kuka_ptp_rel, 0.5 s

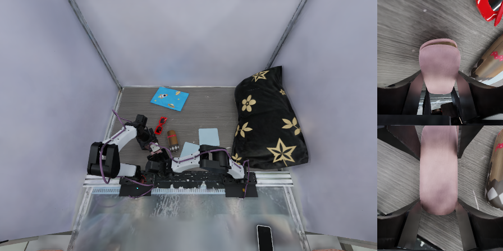R joints 87 124 79 -7 45 41, 123 183 26, 72 41 -56, 50 -87 1, 60. L joints -9 78 41 -45 8 -38, 198 228 42, 12 -17 -98, 48 -86 20, 62. Camera -179 -15 954, 50 1 -87, 0 -100 -1

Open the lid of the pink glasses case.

R: PTP_REL {A1 0.04, A2 0.00, A3 0.11, A4 -0.18, A5 0.01, A6 0.08}
R: GRIP(48.7)
L: PTP_REL {A1 15.33, A2 -5.20, A3 -7.68, A4 4.57, A5 19.08, A6 13.77}
L: GRIP(48.3)
